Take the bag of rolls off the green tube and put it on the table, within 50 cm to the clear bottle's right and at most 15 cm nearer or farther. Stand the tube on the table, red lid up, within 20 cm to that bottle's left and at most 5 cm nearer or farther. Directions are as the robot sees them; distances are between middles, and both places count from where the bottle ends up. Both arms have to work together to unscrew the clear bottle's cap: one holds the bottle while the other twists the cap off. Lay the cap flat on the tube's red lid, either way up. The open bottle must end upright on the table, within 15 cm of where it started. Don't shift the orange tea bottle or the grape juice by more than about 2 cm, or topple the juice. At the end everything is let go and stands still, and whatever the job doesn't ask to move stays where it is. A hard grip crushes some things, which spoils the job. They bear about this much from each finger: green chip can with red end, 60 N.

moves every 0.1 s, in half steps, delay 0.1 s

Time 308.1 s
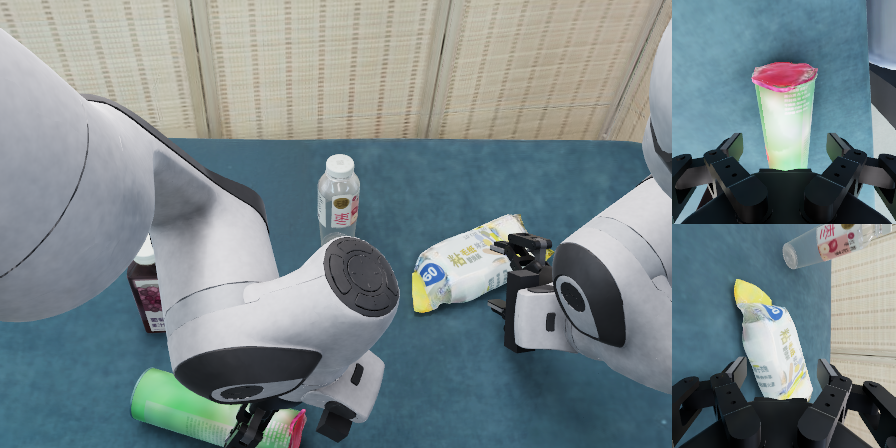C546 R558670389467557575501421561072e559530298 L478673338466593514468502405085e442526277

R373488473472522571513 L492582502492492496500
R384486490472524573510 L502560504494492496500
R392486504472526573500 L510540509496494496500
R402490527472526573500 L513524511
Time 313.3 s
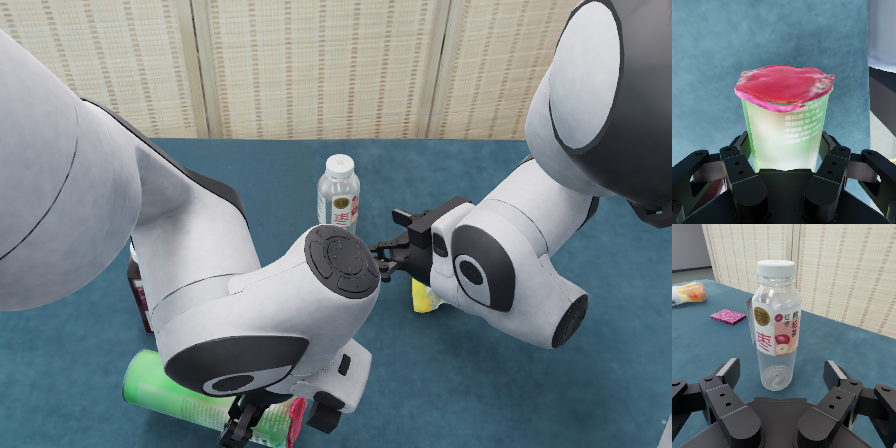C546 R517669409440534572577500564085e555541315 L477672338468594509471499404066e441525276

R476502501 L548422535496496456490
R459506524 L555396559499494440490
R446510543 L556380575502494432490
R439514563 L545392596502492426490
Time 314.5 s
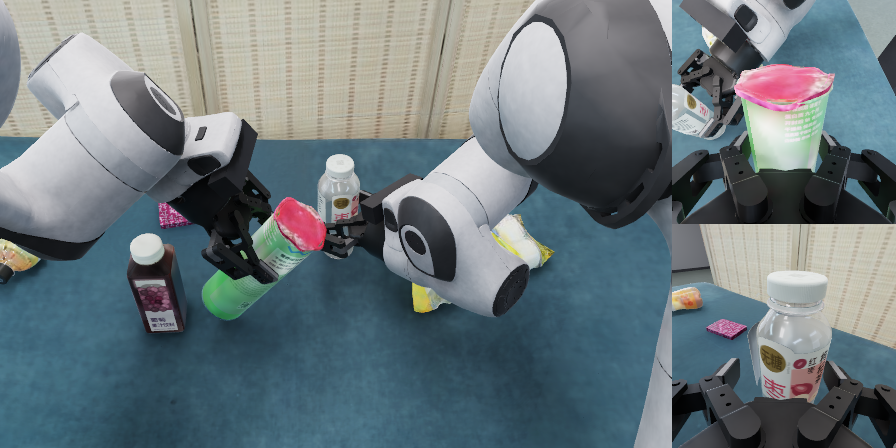C546 R502669420439534572576500565085e550546321 L485649381563578497491504400066e432529289

R497518518e509520518 L443492669494492430490
R497516518500502500460 L442496655493494436490
R501516518500502500460 L444502643495494442490
R503512512500502500460 L464514612496496454490
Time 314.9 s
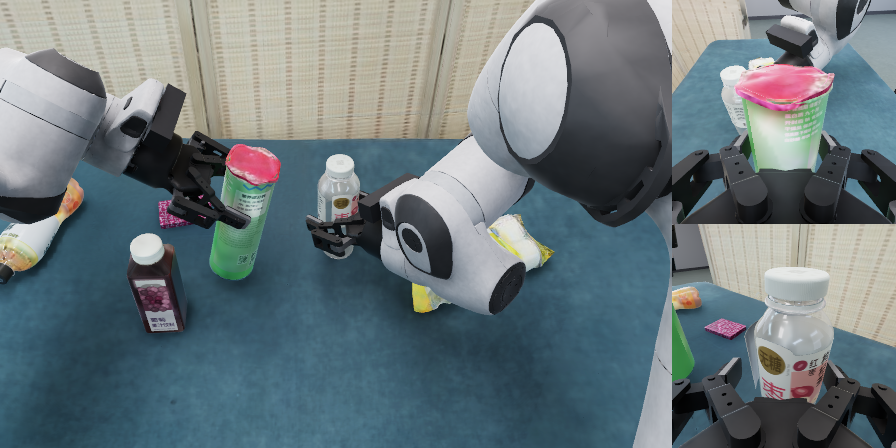C546 R502670421440534572577500564077e551547322 L474648403585553498498501400066e422541309

R502508508500500500460 L481522587498498466490
R502502502500500500460 L501522554499500478490
R500498498500500500460 L512516533501500486490
R500498496500500500460 L517504519502502492490
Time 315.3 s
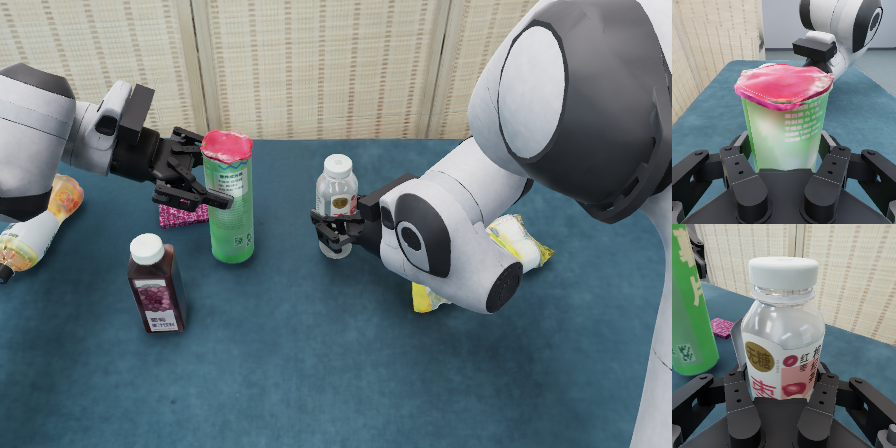C546 R502671423440534572577500564055e551548323 L468653414592539499500498400066e414553321

R500498496500500500460 L515494511502502494490
R500498496 L516486509
R500498496 L514486507
R500498496 L514490505
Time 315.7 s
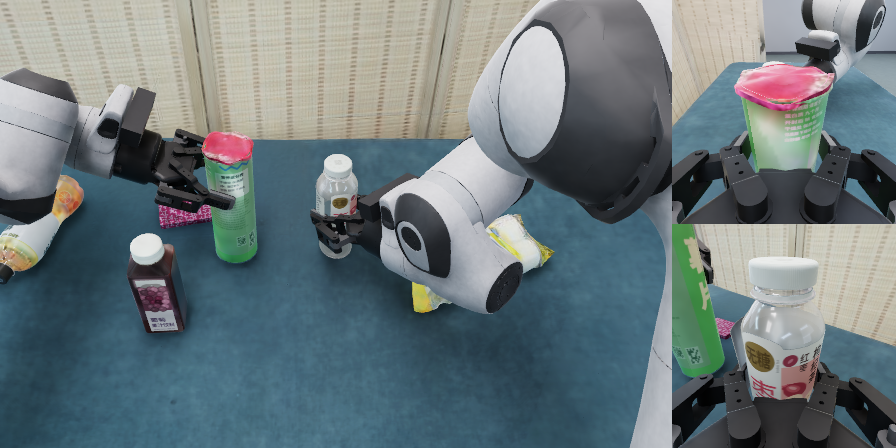C546 R502671423440534572577500564055e551548323 L468654416593537499500499400066e414556322

R500498496 L514494505
R500498496 L512502503
R500498496 L510510503
R500498496 L506514502
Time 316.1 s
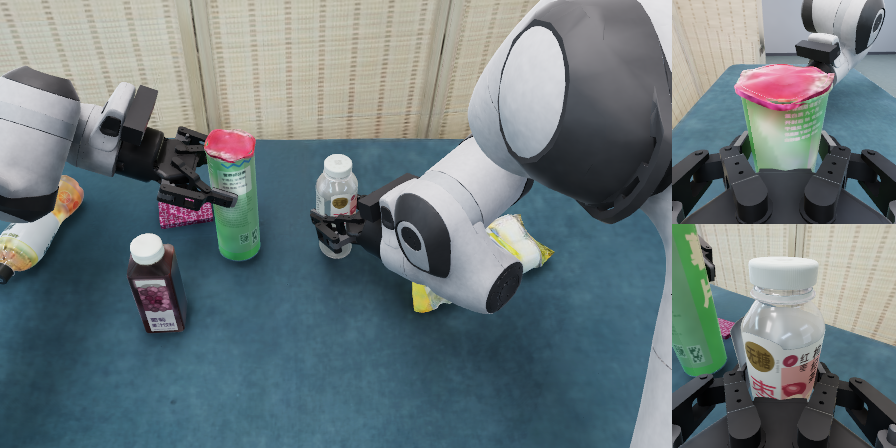C546 R502671423440534572577500564055e551548323 L469654416593536499499499400066e414556323

R500498496 L504516504
R500498496 L504514504
R500498496e510500501 L504512504
R500498496e510500501 L504506504
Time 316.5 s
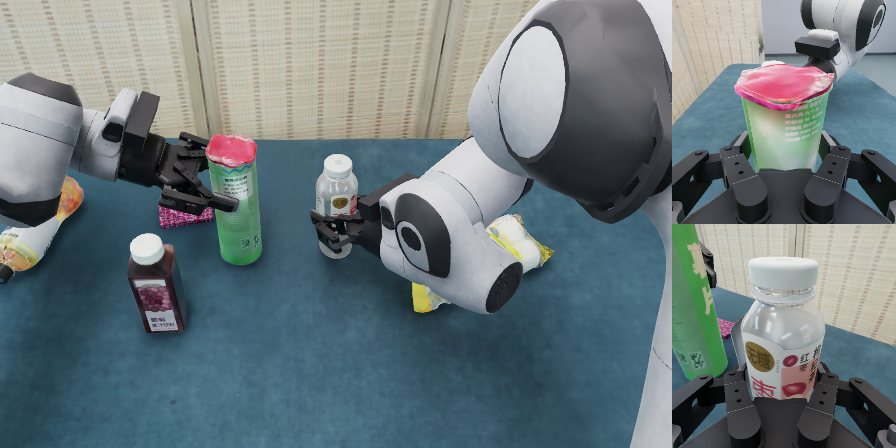C546 R502671423440534572577500564055e551548323 L469656416593536498499499400066e414557324

L504502506
L504500506
L504500506
L504500504
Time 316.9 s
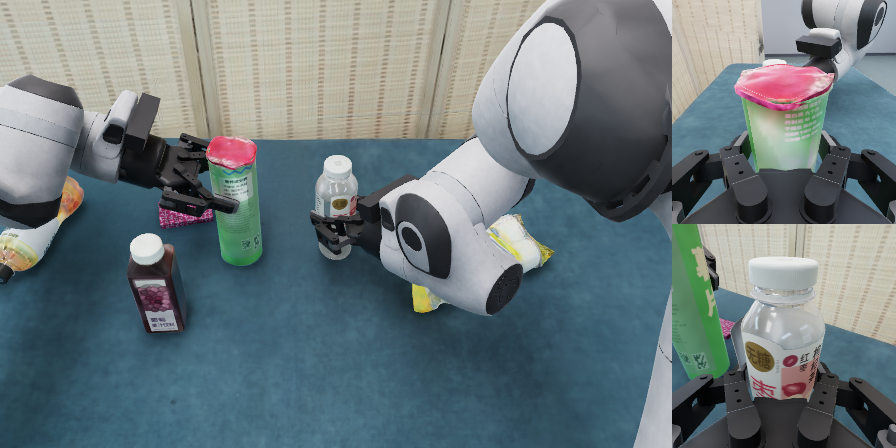C546 R502671422440534572577501564055e552548323 L469656416593536498499499400066e414558324

L504502502
hold
hold
hold
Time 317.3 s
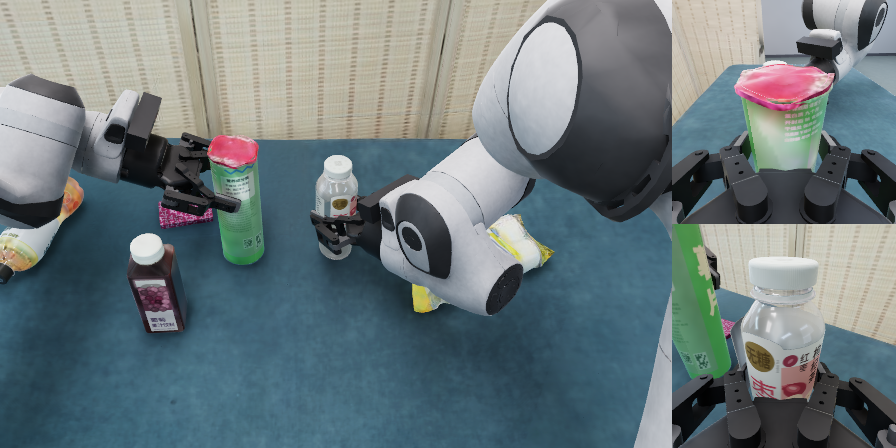C546 R502671422440534572577501564055e552548323 L470656416594535498499499400066e414558324

hold
hold
hold
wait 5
L500500500500500500519
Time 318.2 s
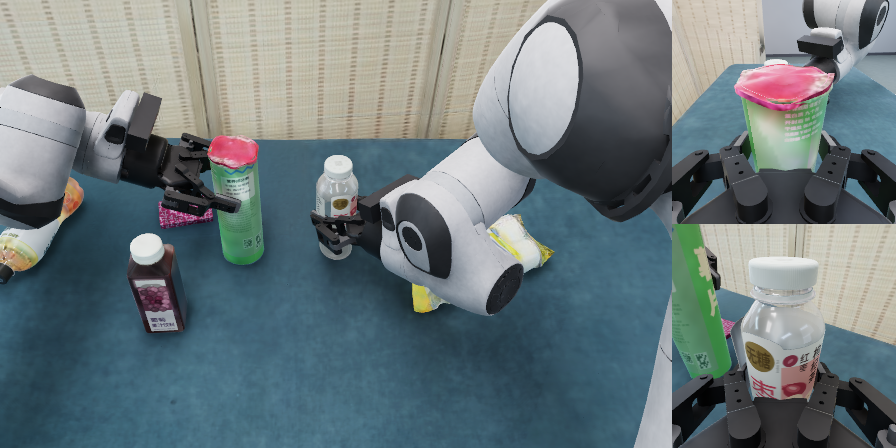C546 R502671422440534572577500564055e553548323 L470656416593536499499499400066e414558324

L500500500500500500519
L500500500500500500519
L500500500500500500512
hold
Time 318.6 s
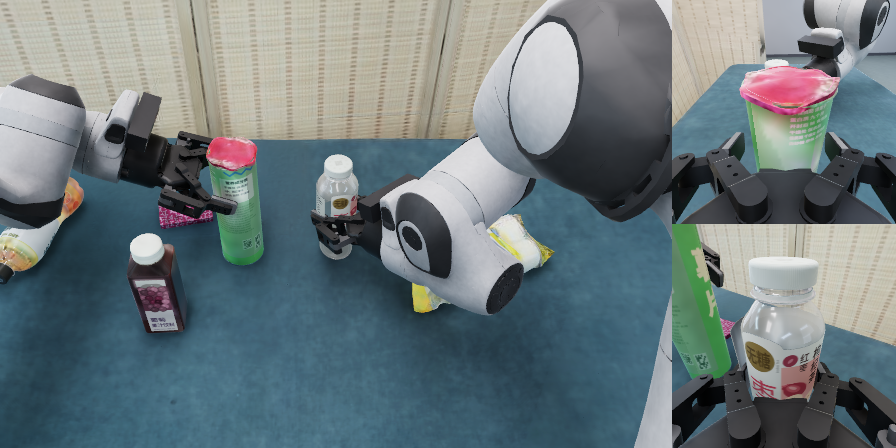C546 R502671423440534572577500564055e553548323 L470656417593536499499499400083e414558324

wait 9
L490496497
L480490499
L456474498502502502500
L434456497
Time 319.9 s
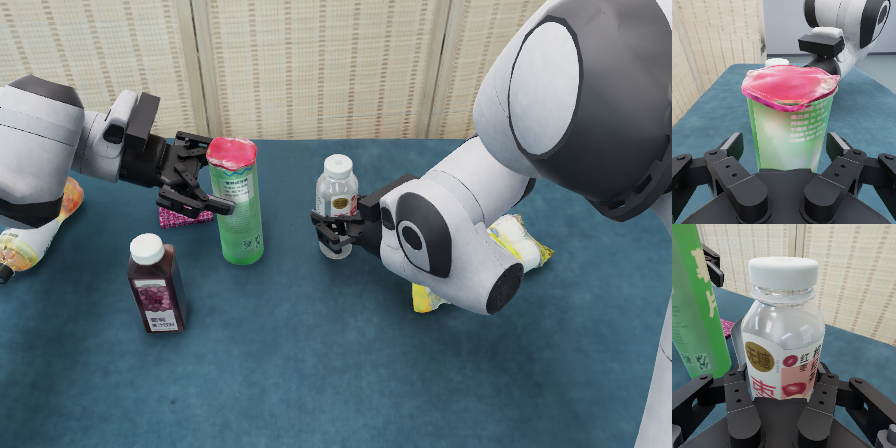C546 R502671423440534572577500564055e553548323 L469656417593536500500499400085e414558324

L418422494507512512500
L408396489511520523500
L429370486518532539500
L457354484521540549500
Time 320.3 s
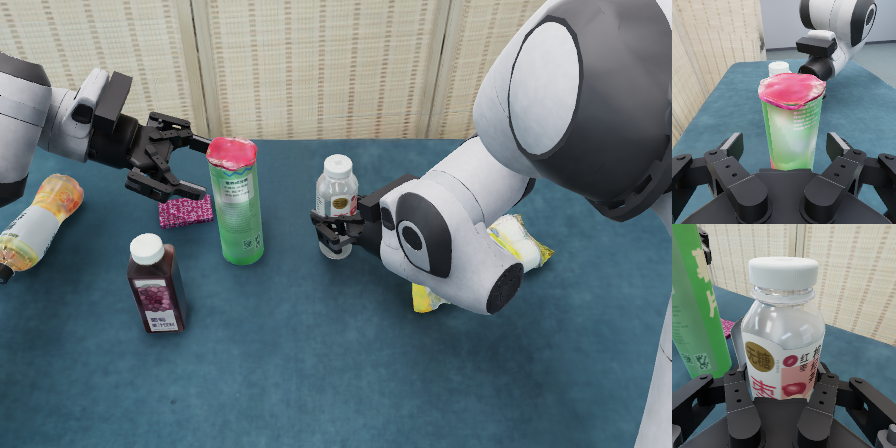C546 R502671423440534572577500564055e553548323 L458649418591542498495505400085e413554321

L507366482523544559500
L547384482525548565500
L593422483526548569500
L619454488528548572500
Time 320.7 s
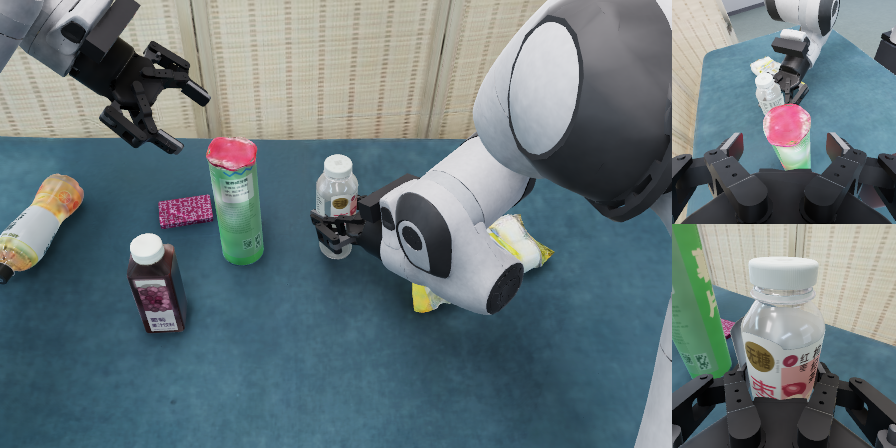C546 R502671422440534572577500564055e553548323 L459629418574566487470516406085e419545314

L630488497532546572500
L632510503532546570500
L628532511534544570500
L623544516534544568500
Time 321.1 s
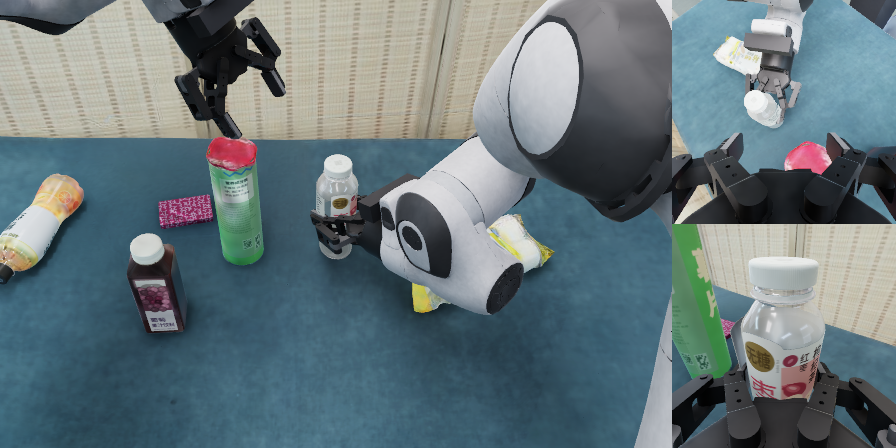C546 R502671422440534572577500564055e553548323 L481625416542589485441515421085e434542311

L609548524533540562500
L597550531529534556500
L564540533522524541500
L538530536518516531500
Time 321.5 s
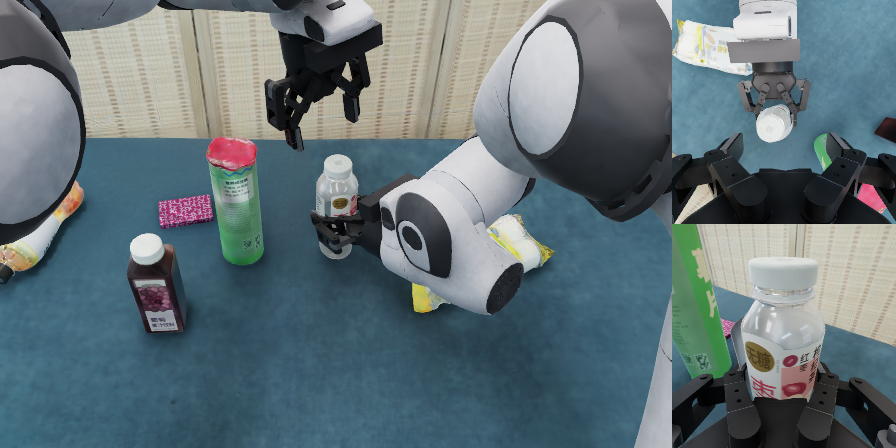C546 R502671422440534572577500564055e553548323 L502632415511599494421505439085e446544311

L508516536511506519500
L488504533509500513500
L480498529506496508500
L481496523506496506500
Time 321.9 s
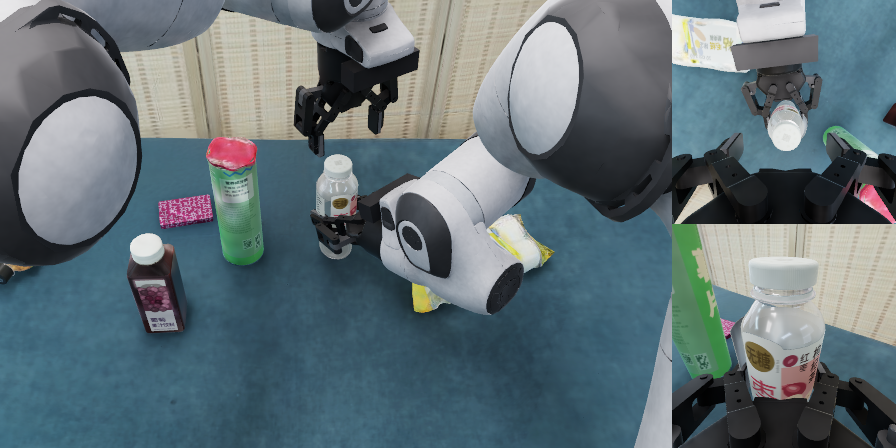C546 R502671422440534572577500564055e553548323 L507635417502600498417501445085e451548313

L485496517504496506500
L489496513504496506500
L491498512
L496500506
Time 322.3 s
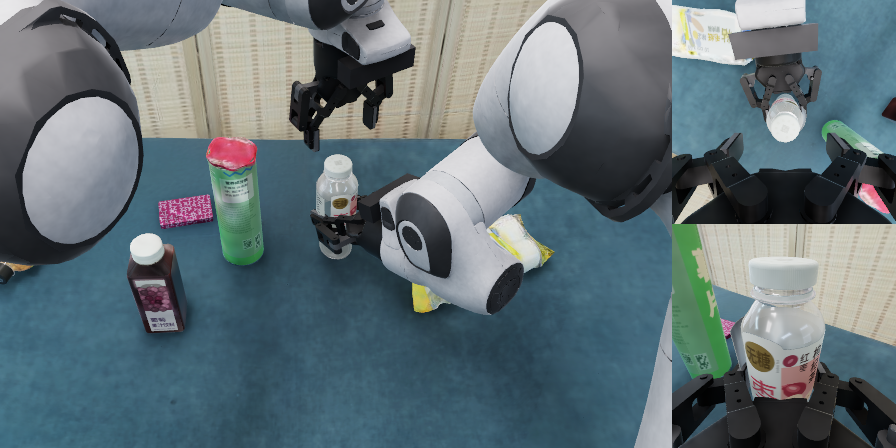C546 R502671422440534572577500564055e553548323 L505635419500600500417500444085e451548314

hold
hold
hold
hold
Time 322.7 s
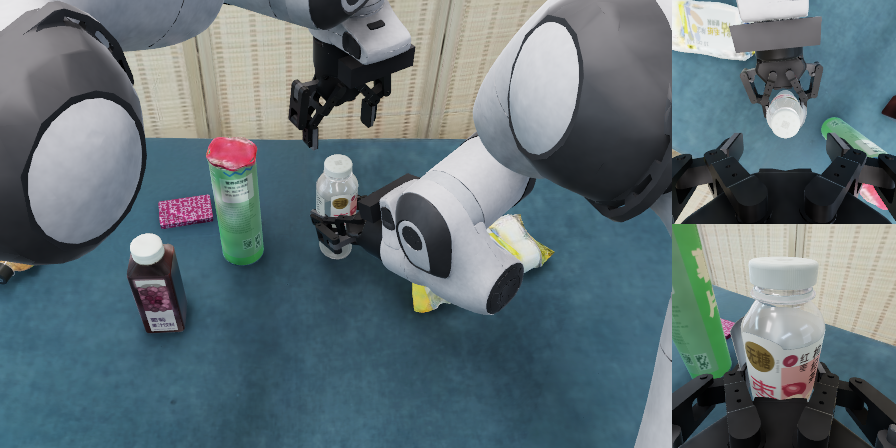C546 R502671422440534572577500564055e553548323 L505635420499600500418500443085e451549314

L500498496
L500498496
hold
hold
hold
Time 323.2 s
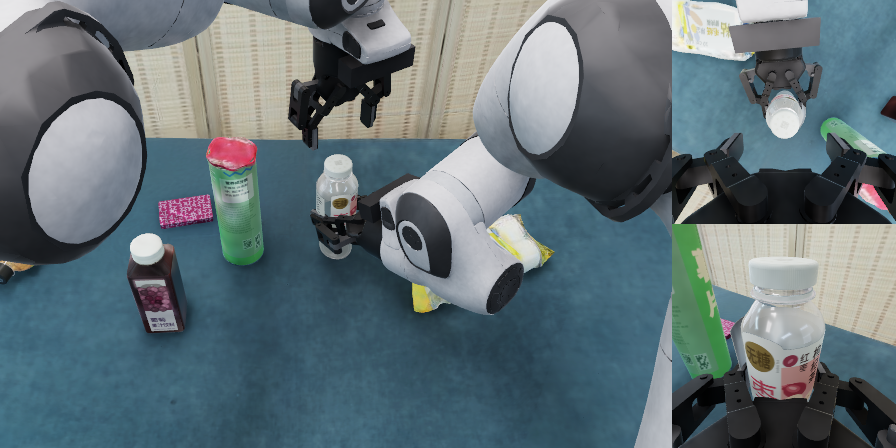C546 R502671422440534572577500564055e553548323 L505635420499600500418499443085e451549314

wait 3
L498506500500500498479
L498512500500500498479
L498530500500500498483
L496546502500500498493
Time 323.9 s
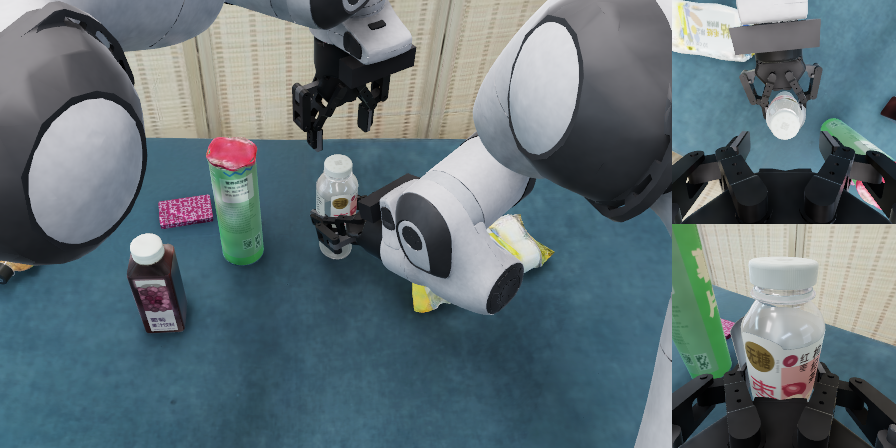C546 R502671422440534572577500564055e553548323 L505635420499600500418499443067e451549315

L496560502
L496570504
L496562506
L496552506
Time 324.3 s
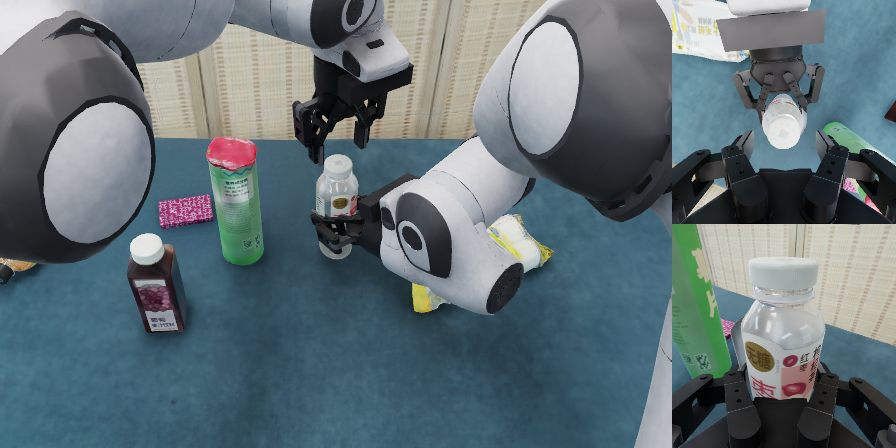C546 R502671422440534572577500564055e553548323 L504642419499600498418498443064e452551316

L498534506
L498522506
L498512506
L496508504
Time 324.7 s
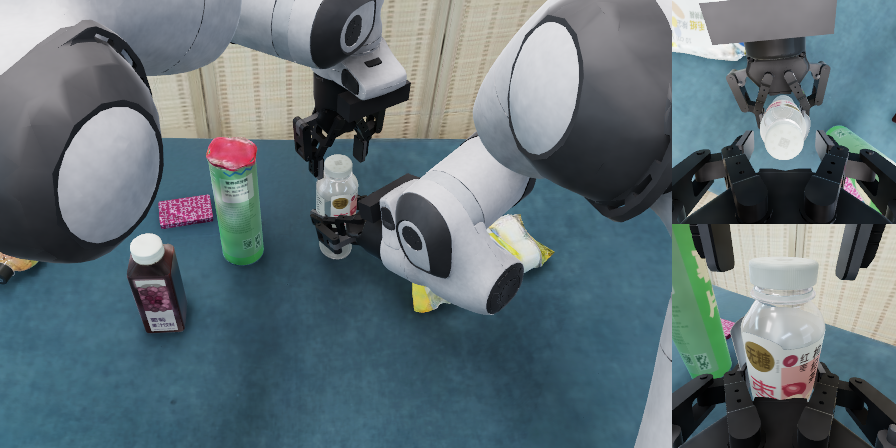C546 R502671422440534572577500564055e553548323 L504647419499600497418498443064e452553317

L496506504
L496506504
L496506504504500498460
L496506504504500498460
L496506502504500498460
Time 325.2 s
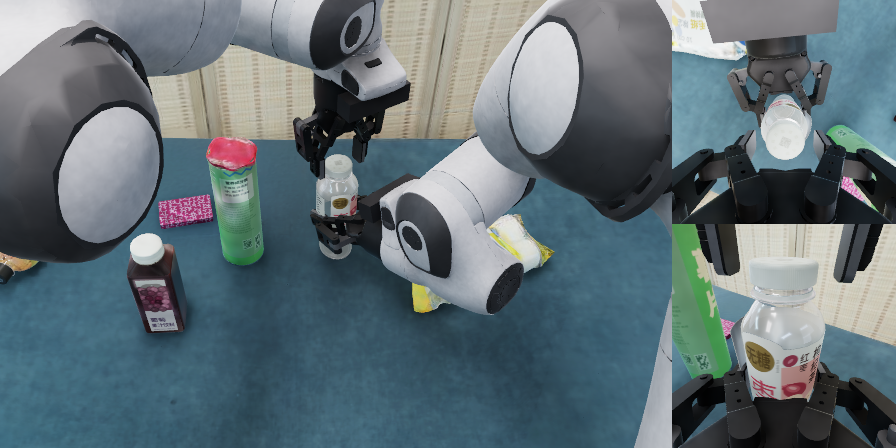C546 R502671422440534572577500564055e553548323 L505648420499600498418499443055e452553317

L496502500502500500460
L496498498502500500460
L498498498502500500463
L498496498502482500463
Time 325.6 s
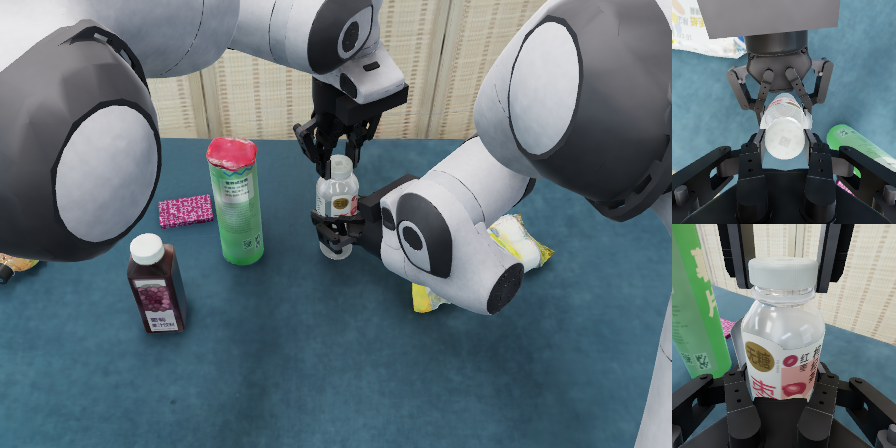C546 R502671422440534572577501564055e553548323 L504648420500600499418500443038e452552317

L498496498500464500463
L498496498500432500490
L500496500500408500490
L500496498500382500490
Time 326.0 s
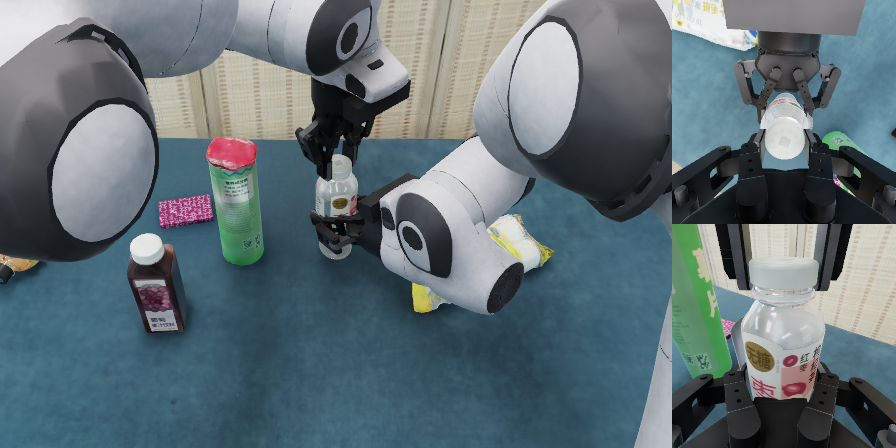C546 R502671422440534572577500564055e553548323 L504648420500600500431500427038e452552317

L502496498498366498490
L502496498498356498490
L502494498498352498490
L502494500500350498490
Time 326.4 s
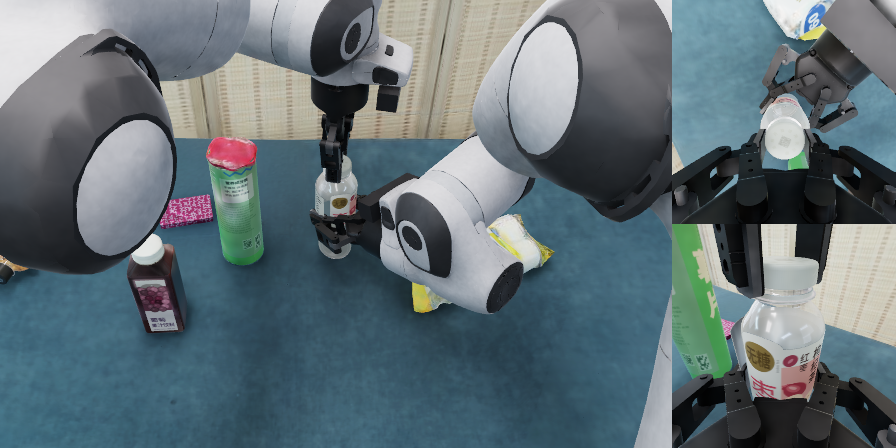C546 R502671423440534572577500564055e552548323 L504648420499600500492500400038e455551315

L502492500500350498490
L504492500500350498490
L502492500500350498490
L504490502500348498490
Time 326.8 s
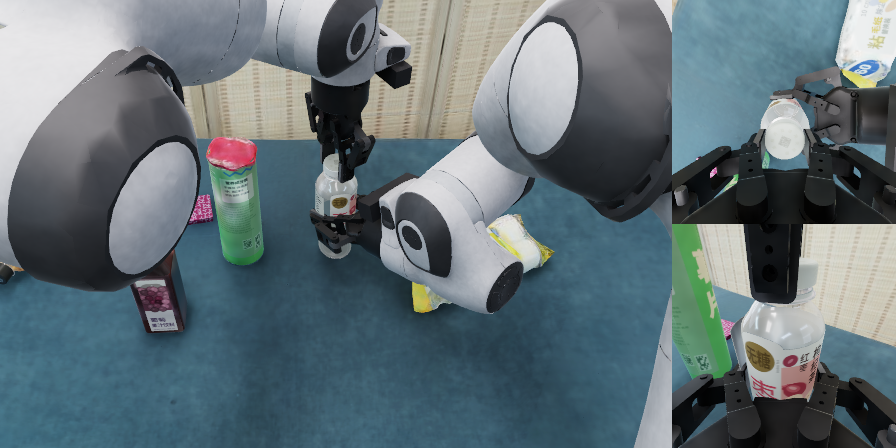C546 R502671423440534572577500564055e552548323 L504648420499600500564501423038e458551314

L502492502498348498490
L502496502498350498490
L502496502498350498490
R504502500 L504496502498350500490
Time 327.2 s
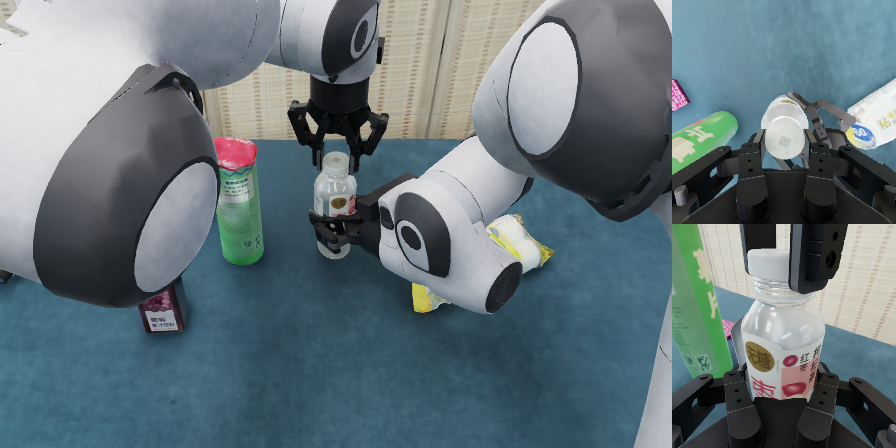C546 R501671423440534572577501564055e552548323 L504647419500600501600500491038e461551312

R506502500 L504494504498350500490
R506502500 L504494504498360500490
R506502500 L504496502496368500490
R506502500 L502494502496392500490
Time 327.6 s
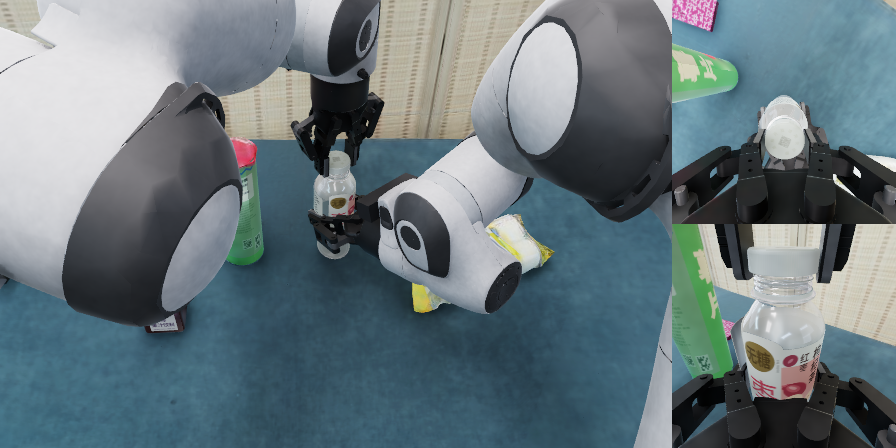C546 R501671423440534572577501564055e552548323 L504646419500600501579499562038e463551310

R506500500 L502492502496414500490
L504486500496446500490
L508480498494470500490
L514474495494486500490
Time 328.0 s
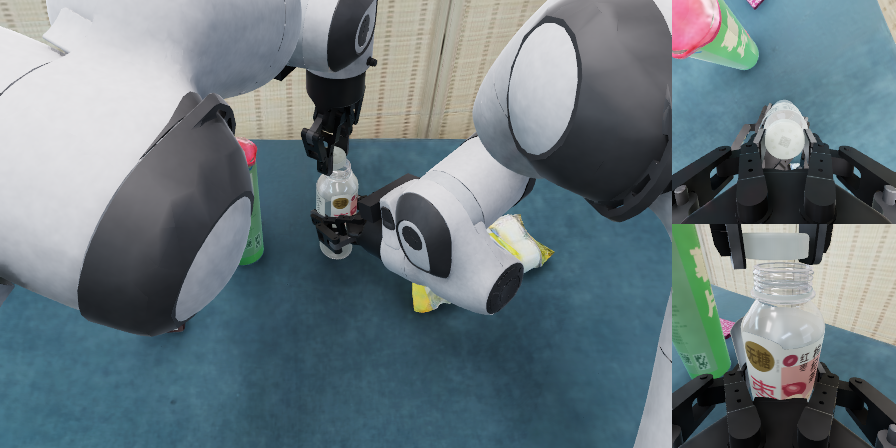C546 R502671423440534572577500564055e553548323 L502645420500600502547498588038e465551309

R496498498 L518468493494494500490
R494498498 L524472493494498498490
R494498498 L524476491494500498490
R494498498 L525480489494500498490
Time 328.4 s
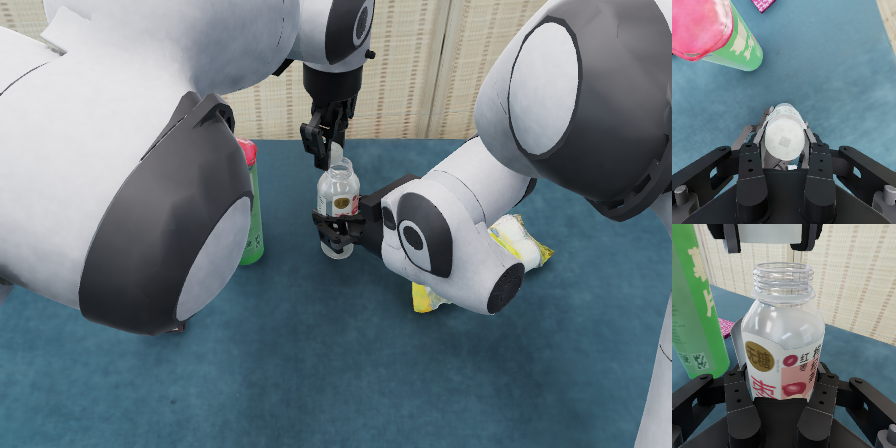C546 R503671423440534573577500563055e553548323 L501643421499600502543498590038e465551309

R494498498 L523484489494500498490
R494498498 L523484489494500498490
R494498498 L523484489494500498490
R494498498 L520486493
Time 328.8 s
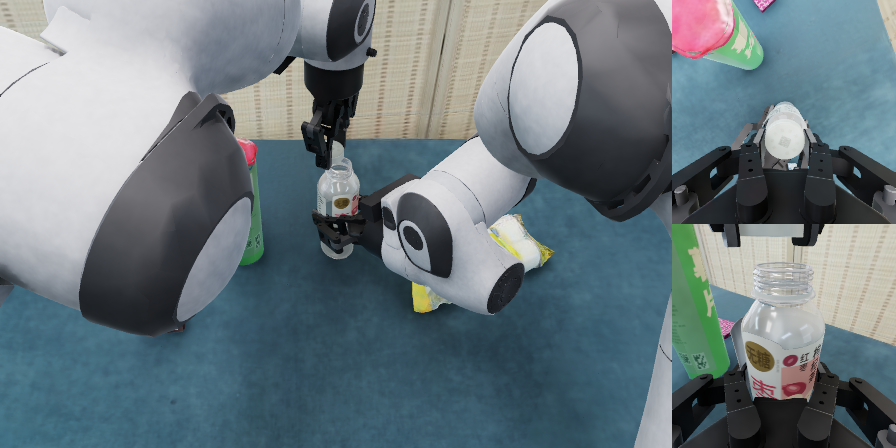C546 R503671423440534573577500563055e553548323 L502642420499600501543499590038e465551309

R496500498 L514492497
L506500500
L500506504
L498508504
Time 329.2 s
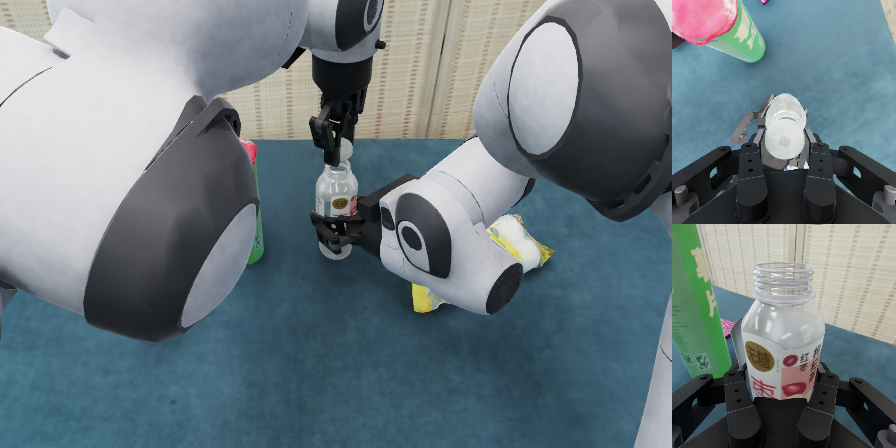C546 R502671423440534572577501564055e553548323 L504640419500600500543500590038e466551308

L498508506
L500506504
L502502504
hold
